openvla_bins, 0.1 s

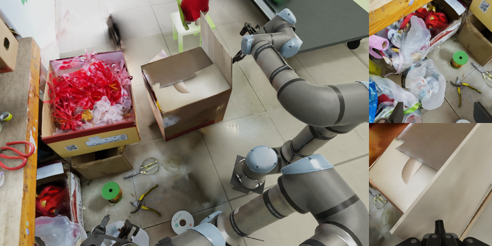R 244 -314 1122, -60 40 70, 43 -58 69, 0. L -190 332 582, -45 29 84, 37 -80 47, 87. Camera 1299, 0 -51 -86

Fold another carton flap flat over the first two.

112 132 134 126 139 129 0 128 128 128 128 128 128 255
